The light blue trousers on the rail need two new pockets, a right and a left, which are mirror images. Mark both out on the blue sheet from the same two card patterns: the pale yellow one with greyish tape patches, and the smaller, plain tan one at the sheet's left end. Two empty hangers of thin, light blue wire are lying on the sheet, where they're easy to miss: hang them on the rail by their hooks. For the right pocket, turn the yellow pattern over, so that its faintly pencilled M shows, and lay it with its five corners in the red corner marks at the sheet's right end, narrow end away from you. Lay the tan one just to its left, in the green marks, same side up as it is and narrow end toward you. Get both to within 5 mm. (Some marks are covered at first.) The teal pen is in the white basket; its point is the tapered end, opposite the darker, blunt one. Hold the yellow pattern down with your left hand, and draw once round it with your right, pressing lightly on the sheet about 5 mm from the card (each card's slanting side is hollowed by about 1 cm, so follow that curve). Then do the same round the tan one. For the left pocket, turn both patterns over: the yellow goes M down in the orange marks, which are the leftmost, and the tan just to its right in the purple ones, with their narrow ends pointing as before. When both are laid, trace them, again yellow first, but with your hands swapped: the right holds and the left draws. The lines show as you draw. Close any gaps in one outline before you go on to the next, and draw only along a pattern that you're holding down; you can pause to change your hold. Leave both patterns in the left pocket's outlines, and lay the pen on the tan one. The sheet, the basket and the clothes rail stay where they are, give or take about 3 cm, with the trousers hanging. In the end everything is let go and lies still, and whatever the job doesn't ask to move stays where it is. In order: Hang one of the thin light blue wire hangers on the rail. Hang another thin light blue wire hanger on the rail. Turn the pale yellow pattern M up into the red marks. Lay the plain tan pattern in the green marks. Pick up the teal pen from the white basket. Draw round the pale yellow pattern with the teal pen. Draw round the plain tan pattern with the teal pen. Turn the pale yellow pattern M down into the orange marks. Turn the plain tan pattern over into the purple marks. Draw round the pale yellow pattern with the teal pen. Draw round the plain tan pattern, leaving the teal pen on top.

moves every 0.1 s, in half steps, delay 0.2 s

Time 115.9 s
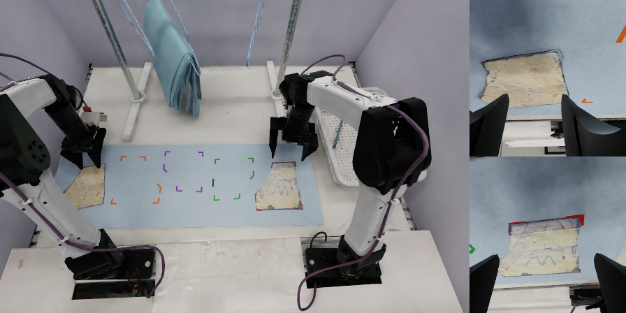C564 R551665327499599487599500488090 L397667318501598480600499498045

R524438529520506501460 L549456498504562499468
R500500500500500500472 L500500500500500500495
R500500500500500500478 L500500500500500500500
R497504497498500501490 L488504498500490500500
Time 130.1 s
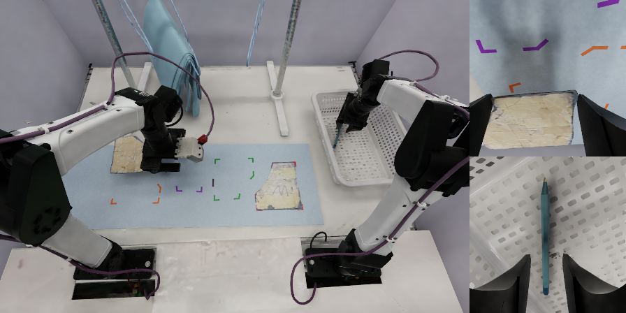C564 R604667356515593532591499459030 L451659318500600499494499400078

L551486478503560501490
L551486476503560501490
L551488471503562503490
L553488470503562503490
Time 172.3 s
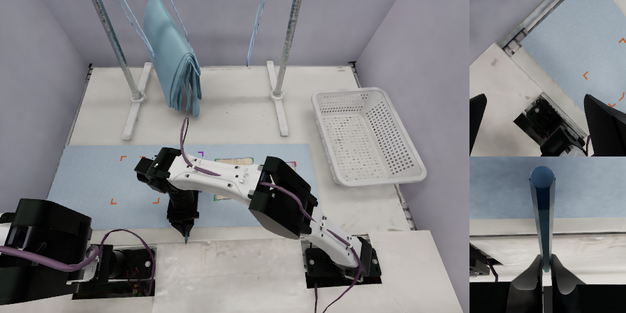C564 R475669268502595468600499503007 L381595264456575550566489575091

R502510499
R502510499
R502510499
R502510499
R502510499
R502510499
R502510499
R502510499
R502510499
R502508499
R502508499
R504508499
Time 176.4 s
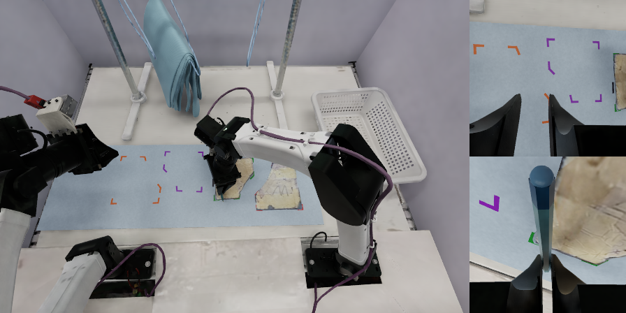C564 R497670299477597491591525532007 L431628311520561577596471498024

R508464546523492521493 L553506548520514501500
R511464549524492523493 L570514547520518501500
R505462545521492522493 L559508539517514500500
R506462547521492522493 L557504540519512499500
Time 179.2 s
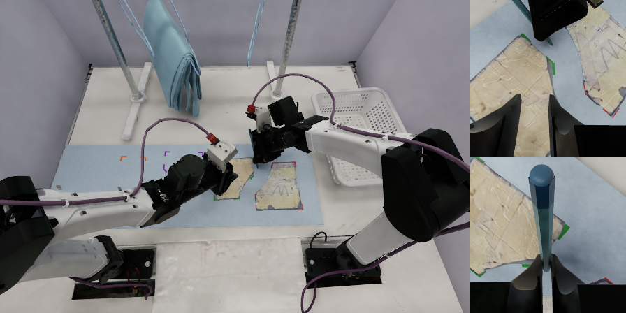C564 R524667325448582523575531558007 L510657308570541558568486428024

R507456540531488520493 L589454508533508480500
R512456542533488519493 L601462499535510480500
R510456541531490518493 L584464499529508482500
R510460537527492515493 L573474495526508485500
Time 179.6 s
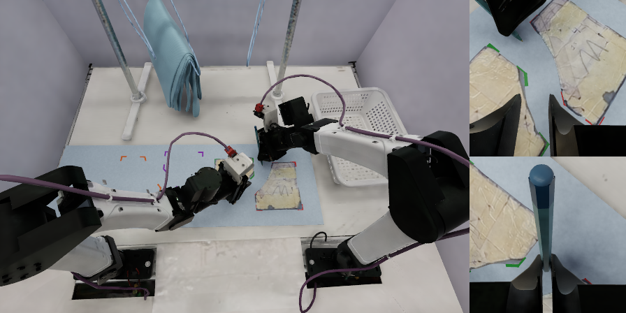C564 R528667328445579527573531561007 L518659305574537556563490423024

R513464532525494514493 L564480494521506487500
R515466528522496513493 L565490489518508491500
R515466528522498513493 L559496487516508492500
R508464527522496513493 L548488496514506492500
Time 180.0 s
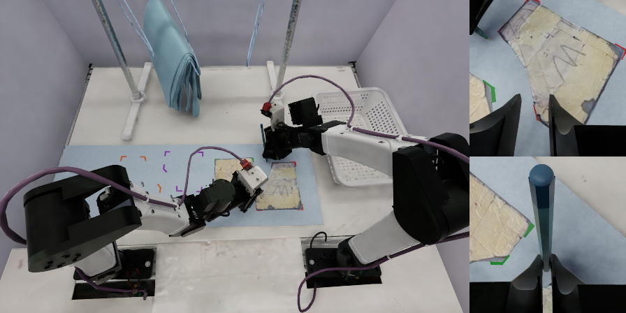C564 R532668331442576531572529563007 L529664300579532552556495417024

R500468526522496513493 L539486506515502490500
R495470526520494512493 L535482512515500488500
R491472525520494512493 L533484513514498486500
R491474525520494512493 L530486512512498487500
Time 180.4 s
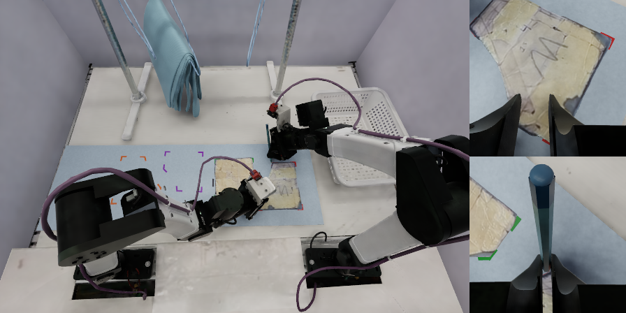C564 R536668331442574533572528563007 L533668296581533549552498415024

R492478524517496510493 L530480512512498487500
R494480522517496510493 L531476513512498487500
R492480524516496509493 L529484512511498489500
R494484522514496509493 L526488511509498490500
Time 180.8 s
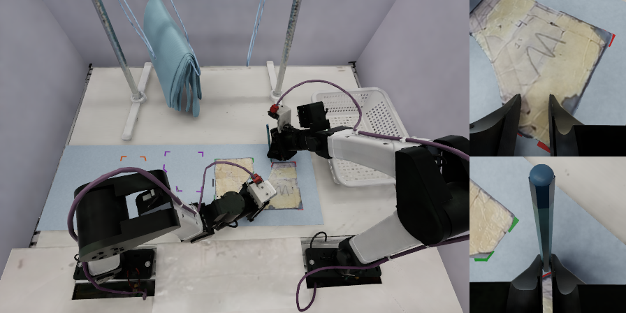C564 R536669332441573534571527564007 L534671295581532549552499415024

R492482523514496509493 L522488511509498490500
R493482520513496510493 L517488510508498493500
R492482518512496508493 L514488509507498495500
R491482516512496508493 L514488509505500496500
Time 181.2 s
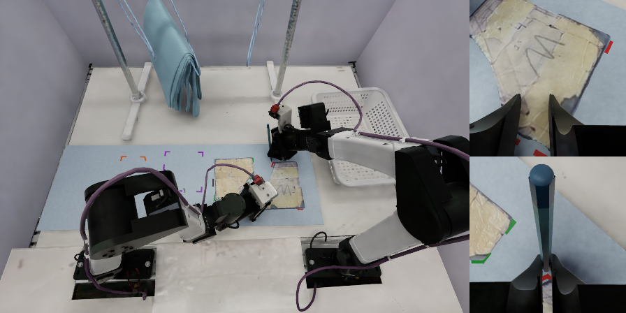C564 R536669332441572536571527565007 L536671296582529550552499415024

R491482516509496507493 L514488507505500496500
R491482516509496507493 L512488508506500498500
R491482516509496507493 L512488508506500498500
R493484516509496505493 L509488507
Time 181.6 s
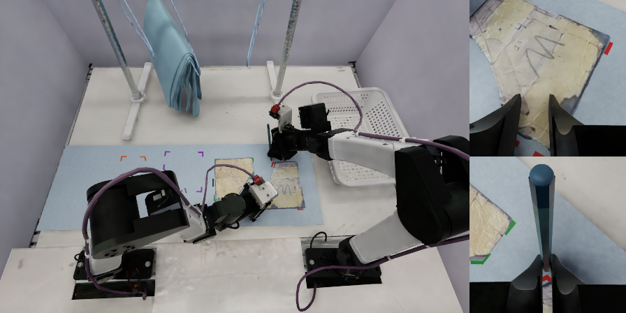C564 R536669333440571536571526566007 L536671296582528550552499415024

R494488511506498504493 L507490506
R497492508 L503494503
R498494505
R500496504
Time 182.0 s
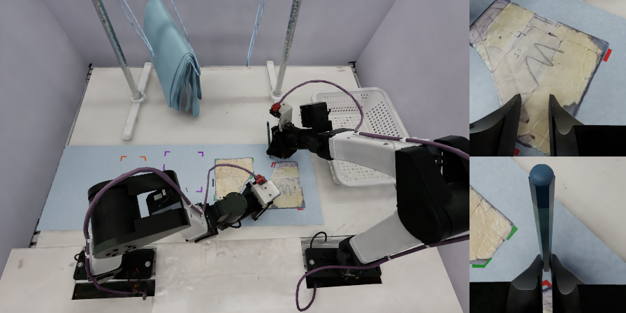C564 R535667334437568538569526568007 L538670296582526550552500414024

R501496504
R501496504
R501496502
R499496503
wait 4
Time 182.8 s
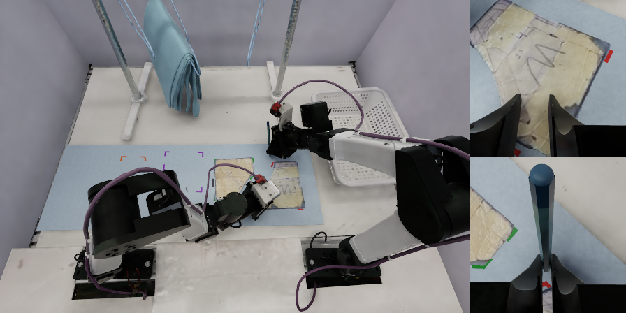C564 R535667334437568538569526568007 L538670297582526550552500415024

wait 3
L500506500
L497512499498500501500
L497512499
L497516499497500503500
L497518499
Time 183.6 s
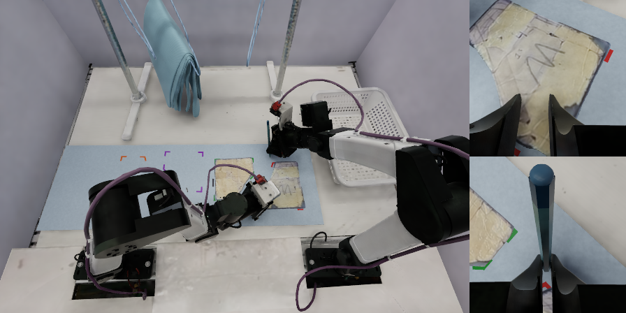C564 R535667335437568538569526568007 L538670297582526550552500415024

L497516499
L497516499
L497512497
L495512498
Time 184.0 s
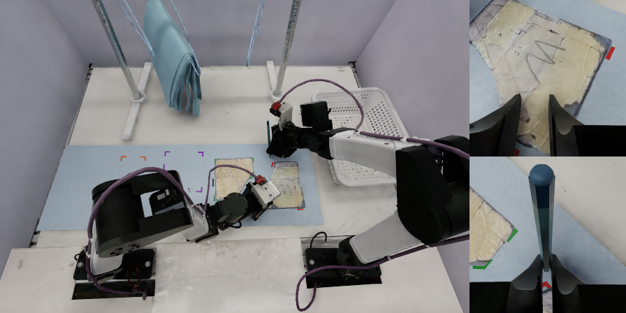C564 R535667335437568538569526568007 L538671297582527550552500415024

L495512498
L495512498
L495512498
L495512498
L495512498
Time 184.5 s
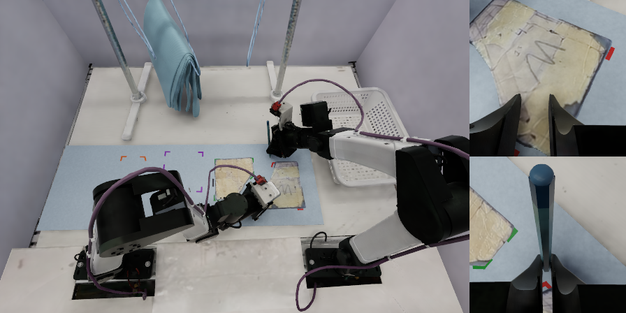C564 R535667335437568538569526568007 L538671297582526550552500415024

L495512498
L495512498
L495512498
L495512498
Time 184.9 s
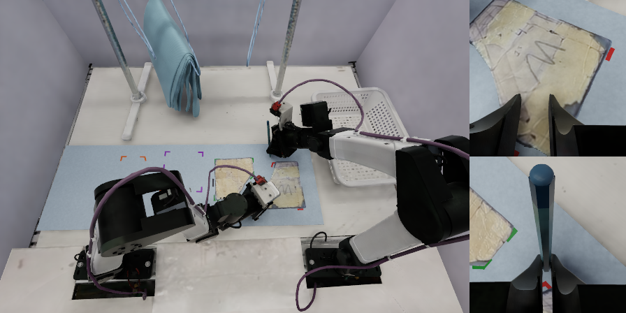C564 R535667335437568538569526568007 L538671297582526551552500415024

L495512498
L495510498
L493510498
L495510498
L495510498
L495510498
L495510498
L495510498
L495510498
L495510498
L495510498
L495510498
L495510498
L490510497
L488510496
L485510495
L481508495
L478510494
L478510494
L481508497
L484508498
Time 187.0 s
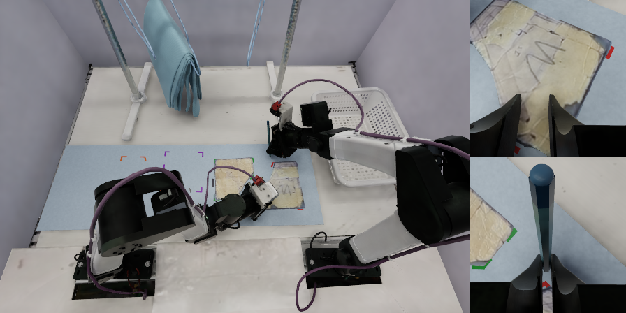C564 R535667335437568538569526568007 L537671296582525551552500415024

L486508497498500507500
L486508497498500507500
L486508497498500507500
L486508497498500507500
L488506496
L487508499498500505500
L486508497
L483508496
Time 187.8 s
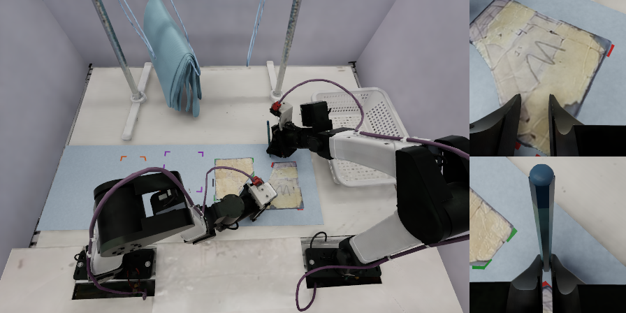C564 R535667335437568538569526568007 L536671296582525551552500415024

L481508497
L479508495
L481508497
L484508498
L487508499
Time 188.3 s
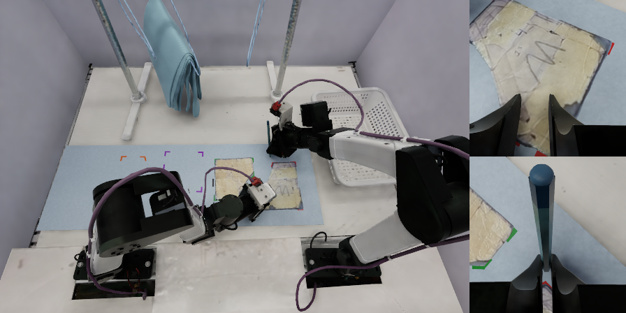C564 R535667335437568538569526568007 L536671296582525551552499415024

L487508499
L487506499
L487508499
L487508499
L487508499
R503524497 L487508499
R506546493 L487508499
R512546476493500494493 L487506499
R519550450483500490493 L487506499
R504548423478492494493 L487506499
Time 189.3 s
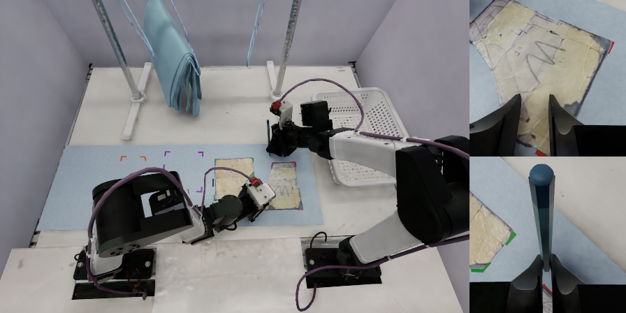C564 R535667336437566540569525568007 L535671296582525551552499415024

R487542406480484499493 L487508499
R484532405486480501493 L487508499
R481528409488480503493 L487508499
R486530411485480500493 L487506499
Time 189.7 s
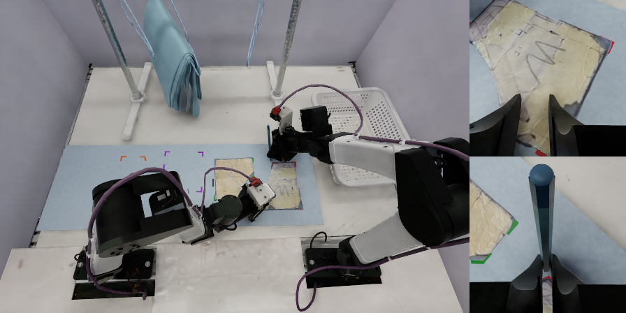C564 R535669331437568537568526568007 L535671296582525551552499415024

R493534410484482498493 L487508499
R491532413484480498493 L487508499
R492530415487480499493 L487506499
R487526423491478499493 L487506499
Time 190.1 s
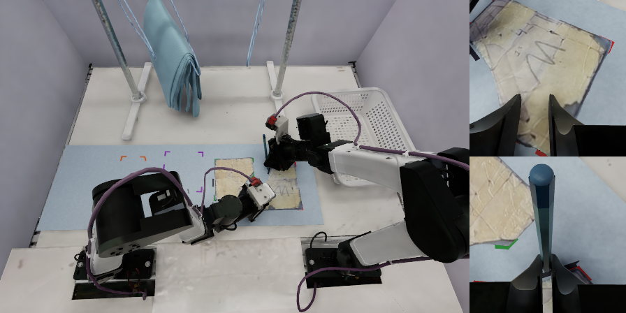C564 R532669323434568531563528572007 L535671296582525551552499415024

R481522430494478502493 L487508499
R479520431494478502493 L487508499
R482520432495478504493 L487506499
R482520432496478506493 L487506499
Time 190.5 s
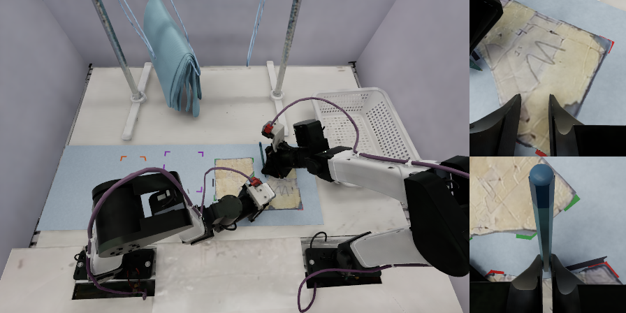C564 R529669317431568526557528577007 L535671296582525551552499415024

R481520435497476508493 L487506499
R485498467501488504493 L487508499
R490476497504498500493 L487508499
R501470508 L487506499
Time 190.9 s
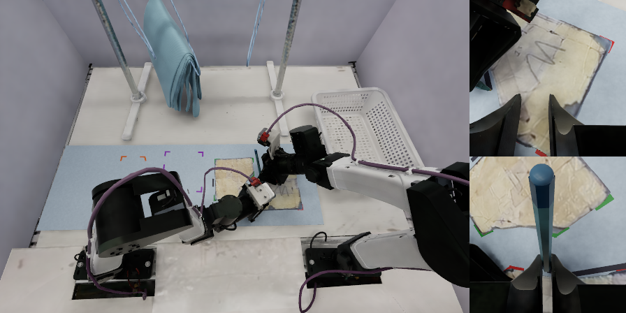C564 R526669311428566522551529581007 L535671296582525551552499415024

R506470510504500500493 L487508499
R506486504 L487506501
R509504494 L487508499
R508510493495498498493 L487508499
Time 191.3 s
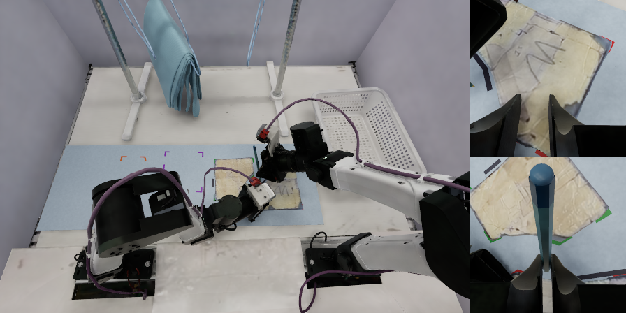C564 R524663312426563524549526583007 L535671296582525551552499415024

R506510493 L487508499
R507508495 L487508499
R505508496 L487508499
R505506496 L487506501
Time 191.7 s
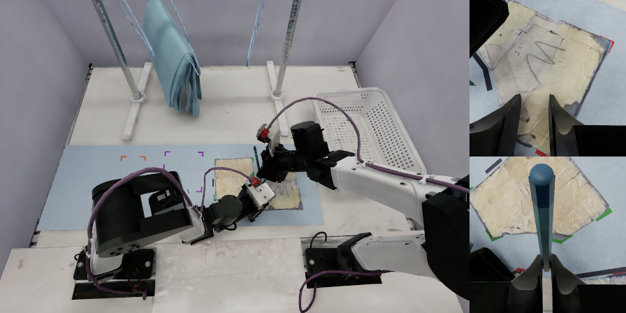C564 R525663312427564524550527583007 L535671296582525551552499415024

R502506495 L487508501
R500504496 L487508499
R499504496 L487506499
R499504496 L487506499
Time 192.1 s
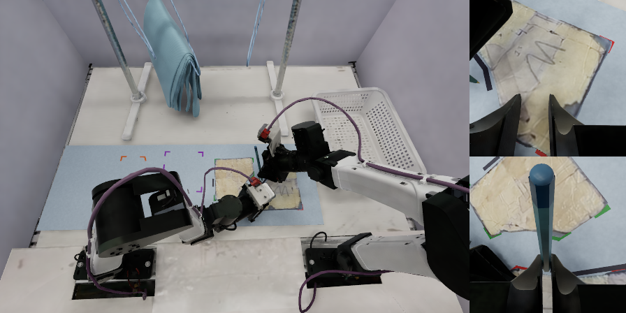C564 R526664312427564523550526583007 L535671296582525551552499415024

R499504498 L487508499
R499504498 L487508501
R499504498 L487506501
R500504500 L487506501
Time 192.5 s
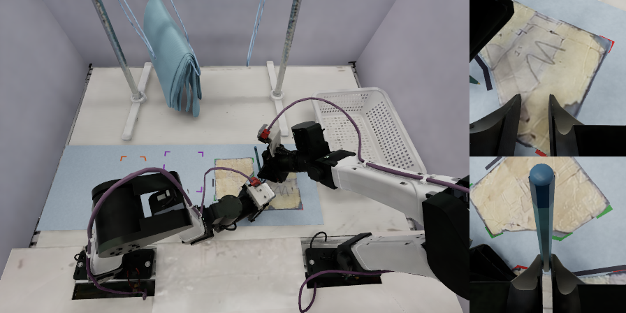C564 R525664312426564523549527583007 L535671296582525551552499415024

R500504500 L488508498
L488508498
L488508498
L487508501
L487508501
R501488513508514499493 L487506499
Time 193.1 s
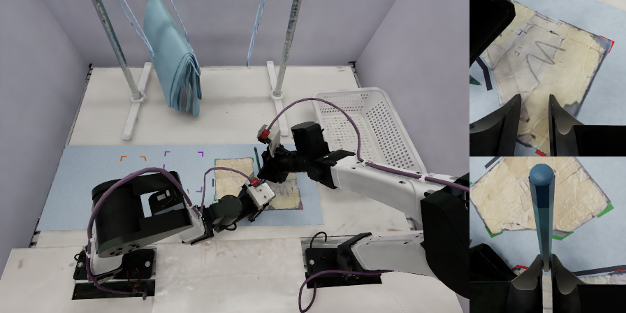C564 R525664311427564522549527583007 L535671296582525551552499415024

R502478527514526497493 L488506498
R508466553523542497493 L488506498
R513458572528552500493 L487508501
R516462573531558503493 L487506501
R522474567531562503493 L487506501
R527484556532562505493 L488508498
